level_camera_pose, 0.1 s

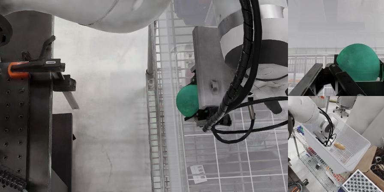R 87 785 296, -51 86 -2, -6 -1 100, 55. Camera 814, 0 93 37, 100 0 0
R522696324449586498494499600055

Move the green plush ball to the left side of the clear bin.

R525691329451587497494500600015
